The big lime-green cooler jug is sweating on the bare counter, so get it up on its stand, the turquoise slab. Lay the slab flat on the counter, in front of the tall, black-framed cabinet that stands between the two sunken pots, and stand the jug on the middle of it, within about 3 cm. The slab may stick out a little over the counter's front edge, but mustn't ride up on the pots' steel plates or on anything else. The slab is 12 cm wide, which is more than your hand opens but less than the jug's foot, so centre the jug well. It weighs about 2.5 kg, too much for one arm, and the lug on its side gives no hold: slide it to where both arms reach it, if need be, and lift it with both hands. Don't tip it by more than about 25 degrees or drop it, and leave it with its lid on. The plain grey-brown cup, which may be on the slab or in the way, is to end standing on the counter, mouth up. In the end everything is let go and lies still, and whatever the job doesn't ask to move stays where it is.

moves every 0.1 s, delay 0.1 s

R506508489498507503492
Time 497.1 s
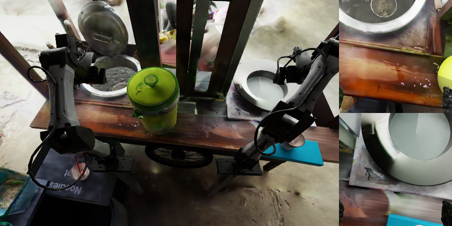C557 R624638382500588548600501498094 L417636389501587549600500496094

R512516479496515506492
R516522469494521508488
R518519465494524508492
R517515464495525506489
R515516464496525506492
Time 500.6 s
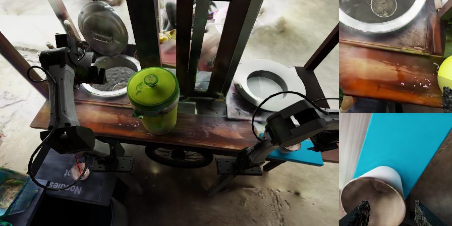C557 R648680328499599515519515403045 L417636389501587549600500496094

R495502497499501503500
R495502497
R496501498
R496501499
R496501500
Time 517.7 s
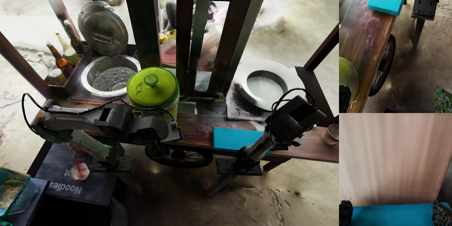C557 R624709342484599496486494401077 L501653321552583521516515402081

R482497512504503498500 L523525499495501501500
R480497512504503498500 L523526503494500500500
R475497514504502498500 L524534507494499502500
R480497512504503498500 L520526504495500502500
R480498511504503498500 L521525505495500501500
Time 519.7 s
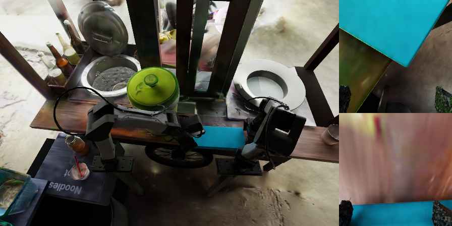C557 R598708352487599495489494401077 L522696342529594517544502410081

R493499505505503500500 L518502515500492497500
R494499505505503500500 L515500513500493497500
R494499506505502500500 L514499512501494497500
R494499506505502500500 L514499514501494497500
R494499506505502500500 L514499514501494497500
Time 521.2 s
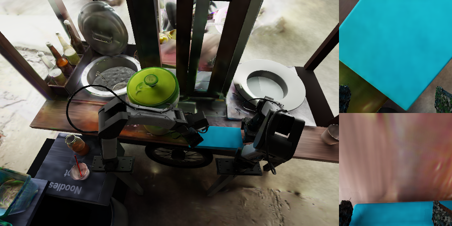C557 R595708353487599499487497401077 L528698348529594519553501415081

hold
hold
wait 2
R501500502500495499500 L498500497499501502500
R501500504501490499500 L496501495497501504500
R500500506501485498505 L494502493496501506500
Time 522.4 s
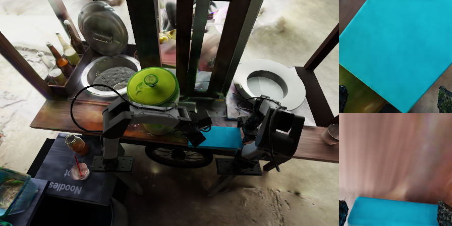C557 R592709355486599497514499401086 L528698349523596518554502416086

R499497511500469499500 L482517481492502511500
R499497511500469499500 L484518483493502509500
R498497510499468499500 L487519485494502507500
R497497508499468499500 L488521486495503506500
R497497507498468498500 L488523486495503505500
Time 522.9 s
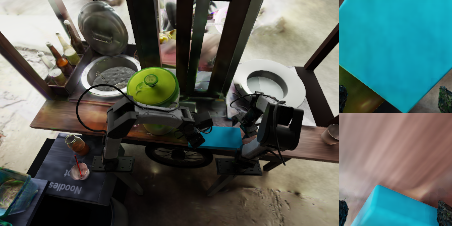C557 R589709359486599494547502412086 L527702348518597515555503416087

R497498505498468498500 L488526486495503505500
R497498505497468498500 L491523488495503504500
R498498504496468498500 L494519490495503504500
R498497499496477498493 L494518493496503505493
R498496494496485497493 L494517494496504506493
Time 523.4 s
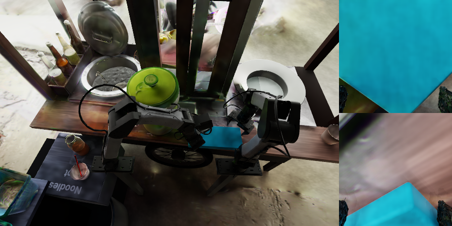C557 R586709362488599491574503433084 L528704347519597513554500416085

R496496489495492499500 L500515496498503503495
R492496487494495502500 L506513497498503500500
R490496485493496504500 L511512499499503497500
R487495482492497506500 L517510500500503494500
R484495487493494506500 L513511498499501496500
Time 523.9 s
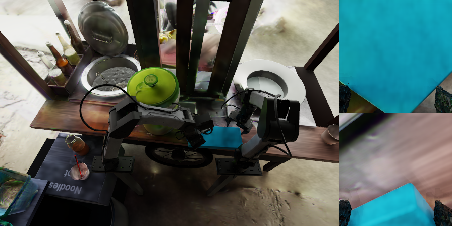C557 R586709362490599490577501436080 L528704347519597513554500416081

R481496492494493506500 L509512496499499496500
R476496498494489505500 L506512494498495497500
R471496505495486505500 L502512492498491497500
R466496511496484506500 L499513489497488498500
R463496513497482506500 L495514486496485499500
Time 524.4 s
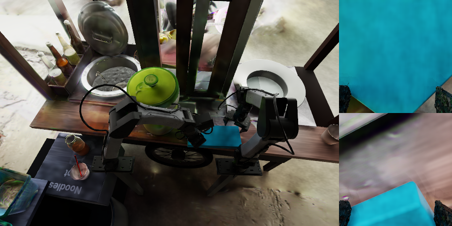C557 R581709365493599488585500448080 L530703348522596516562499421081

R467497514498481504500 L487515482495484502500
R469498516499481502500 L483515479495483503500
R470499516500480502500 L481516478494482504500
R470500517502478502500 L479516477493482505500
R469500518503477502500 L479516476493481505500
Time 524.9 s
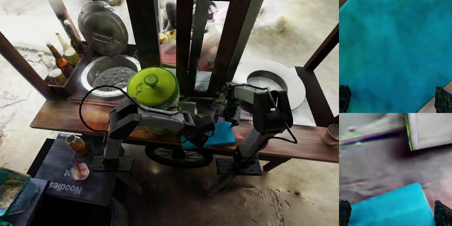C557 R570708371496599488595500468080 L530703347521595522578497437081

R468501520504477502500 L478517475492481506500
R468501521505476502500 L478517475492481507500
R468502522506476502500 L478518476492481507500
R467501523508476502500 L480518477492481508500
R467502525509476502500 L481518478492481508500
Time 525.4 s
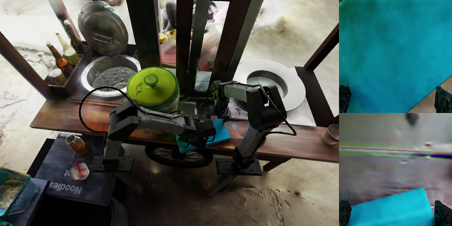C557 R561709376499600492600500494080 L529703344519595525591493458081

R467502525510476503500 L483519479492481508500
R467502526510476503500 L484519480492482509500
R466502527511476504500 L485520482492482509500
R464501528511475505500 L485520483492482509500
R463501528512475506500 L485520484492482509500
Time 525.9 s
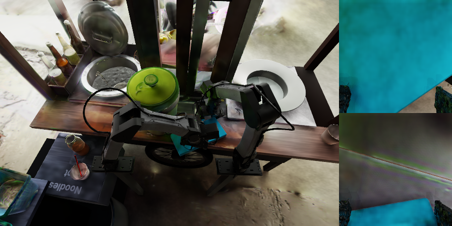C557 R552710380500600499598500520080 L530703343512596526598492481081

R462501528513475506500 L486520485493482509500
R460502528514476508500 L487520487493482509500
R459502529514476509500 L488520489493483509500
R459502530514476510500 L488521492494483508500
R460502529514476510500 L489521494494483508500
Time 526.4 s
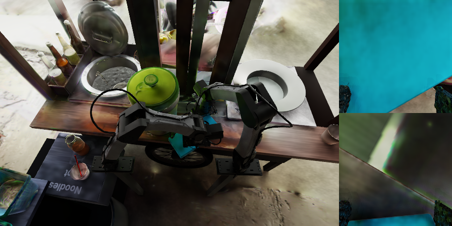C557 R542711386493599510590502543080 L531703343506597525600493503081

R460501529514477511500 L490521497494483508500
R460500529514477511500 L491521500494484508500
R464501530515479511500 L492521505494484508500
R467502531515479510500 L493521508495484507500
R469504531514481510500 L493520511495485507500
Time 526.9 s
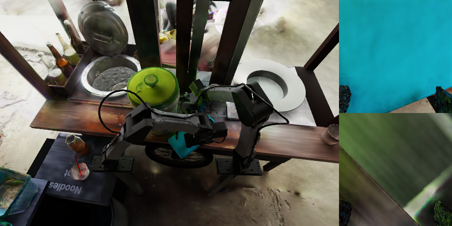C557 R531711393476595519577507563080 L533703345500597524597495522081

R471505529513482510500 L491521512496486507500
R476506524510485508500 L489521510496489508500
R482508520508488506500 L487521507496491508500
R487504519508492505500 L487521499495495508500
R490500520508495503500 L487522493494497508500
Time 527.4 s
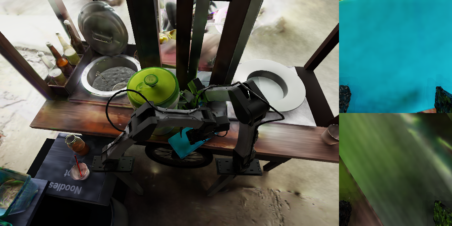C557 R523711399463590524566507575080 L535703350498598522594494534081

R493498520508497502500 L488522489493499507500
R495497520508498502500 L489522488493499507500
R495496521508498502500 L490522487493499507500
R495494522509499502500 L490522486492500507500
R495493523509499502500 L491522484492500506500
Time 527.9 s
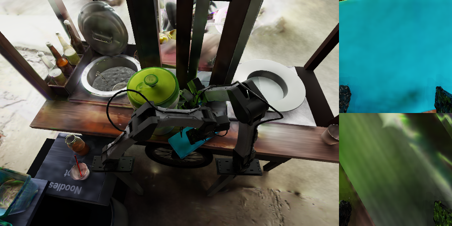C557 R521711401461588526564506576080 L535703350498598522594495535081

R495493524509499502500 L491522482491500506500
R495492525509499501500 L491522480491500506500
R495492525509499501500 L491522480491500506500
R496492523509499501500 L491522480491500506500
R497493521508499501500 L490522482491500506500
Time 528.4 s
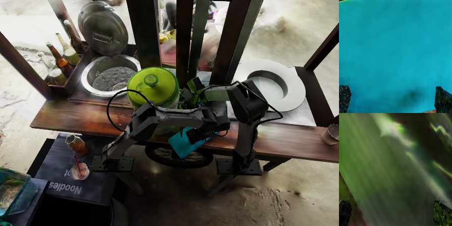C557 R520710402459587529564505576080 L535703350498598522594495535081

R497494520508500501500 L490522482491500506500
R498495519507500500500 L490522482491500506500
R498495519507500500500 L490522481491500506500
R499496517506500500500 L490522481491500506500
R500497513505500500500 L490522481491500506500
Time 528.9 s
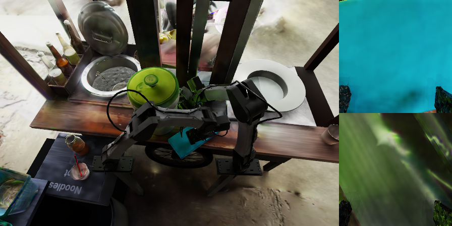C557 R519709406458585532564503577080 L535703350498598522594495535081

R501498507503500499500 L490522482491500506500
R501499503 L490522482491500506500
L490522482491500506500
L490522481491500506500
L490522481491500506500
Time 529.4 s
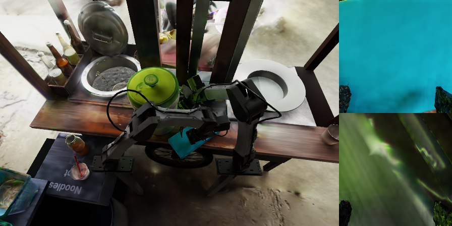C557 R519708408458584534564500577080 L535703350498598522594495535081

L490522482491500506500
L490522482491500506500
R500501499 L490522482491500506500
R500501499 L490522481491500506500
R500501498 L490522481491500506500
R500501498 L490522481491500506500
R500501498 L490522482491500506500
R500501498 L490522482491500506500
L490522482491500506500
L490522481491500506500
L490522481491500506500
L490522481491500506500
L490522482491500506500
R503496495 L494509490495500504500
R505491492498501499500 L498497497499500501500
R506490490 L500493499500500500500
R509483486498502499500 L491489494500509501500
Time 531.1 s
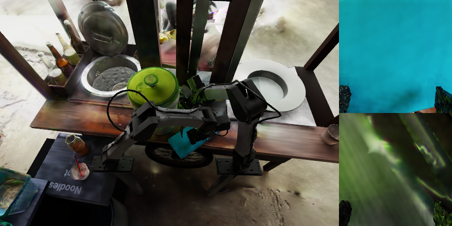C557 R520709407460585533564501577080 L536702350500598522593492535081

R511474485499503499500 L480487490500517503500
R513468482499503499500 L470487486501525504500
R516469478498504498500 L467482484501529503500
R520476471495505497500 L469483484501531502500
R523480466494505496500 L472488483501533502500
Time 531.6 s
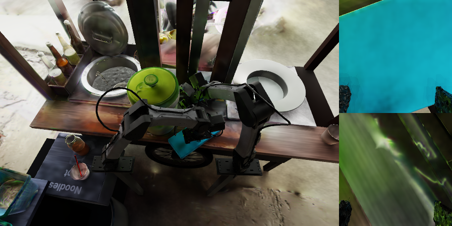C557 R523699403461586534565499576080 L528700348503597522599494516080

R528489459492506495500 L472493481501533503500
R531496454491507494500 L473496481501532503500
R527501461492507495500 L479495483501526502500
R528503461492507494494 L480495483500526502500
R529503460493507494494 L478495483500527502500
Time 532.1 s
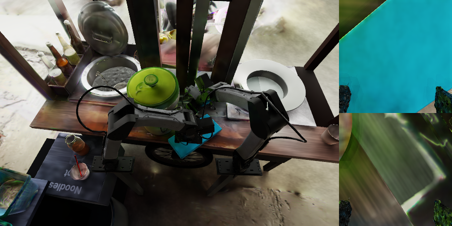C557 R531696391467590530569501573077 L521699345507597523599496486080

R526502464494507495500 L478496483500524502500
R527501462493507495500 L477495482499525502500
R529501460493508495500 L477496481499526502500
R526503463493507495500 L478498482499523502500
R528504460493507495494 L477498481499525502500
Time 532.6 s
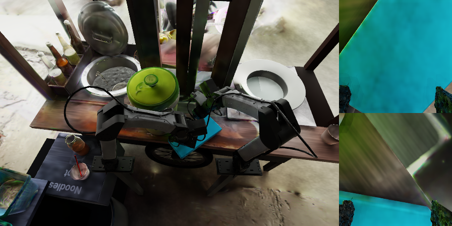C557 R540696379473593526573502568074 L514699342510597522593499463080

R529504459492507494494 L476498480499527502500
R527505462493506495500 L477499481498524502500
R529504460492507494500 L477498481498525502500
R531506457492508494500 L477499480498526502500
R528506461492507494500 L477500481498523502500
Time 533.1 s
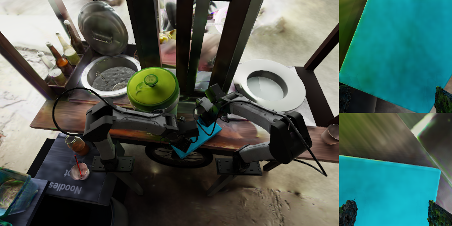C557 R547695369479595523576501565069 L508698340514597520582500442080

R531506459492508494495 L476500480499525502500
R532507457491508493495 L475501480499527502500
R529507462492508494500 L477501481498524502500
R530509459491507493500 L479506482498522502500
R531511457491508493500 L482510483498521502500
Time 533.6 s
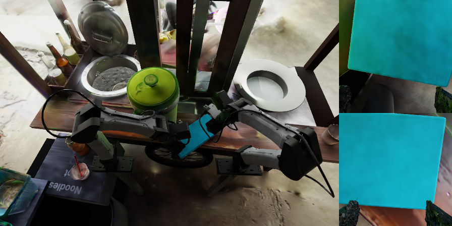C557 R555695358484597520580501560064 L502698336517597517567501426080

R527520464492507494500 L484521485498517502500
R521526472493506495500 L489527486498513501500
R514532482494504495500 L495525489498510500500
R509533490496503497500 L498521490497508500500
R503526499499503498500 L500517492497507501500
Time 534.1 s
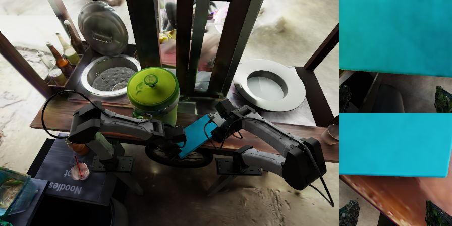C557 R562704348491599511582501557064 L500705335518597516559502420080

R499519506502503500500 L499515493497506502500
R496510511503503501500 L498512494497506502500
R495507512503503500500 L499509495497505502500
R499505512503501501500 L506506497498503500500
R502502514504500501500 L512505500499501498500
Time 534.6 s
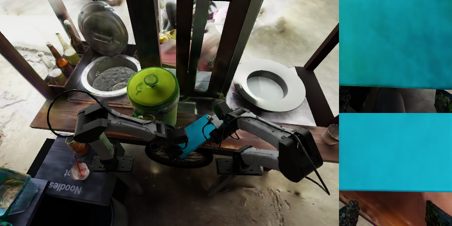C557 R561708350492599510583501556064 L501708335517597515557502418080

R507500519505497502500 L518502502499499497500
R511500521504494502500 L523498503500496496500
R511499524504491502500 L524496505500494496500
R507496525505488503500 L523496505500493496500
R503495526505486504500 L519497506500492497500
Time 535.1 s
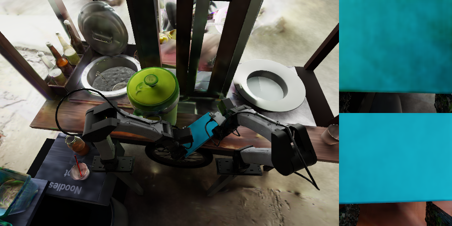C557 R566710357493599512582499557064 L508709336518597515560501420080

R501496527505486504500 L516498506501491498500
R499496528504486505500 L514499507501490499500
R497496529505486505500 L512499507501489499500
R495495529505485505500 L510499507501488500500
R493495530505485505500 L507499507501488501500
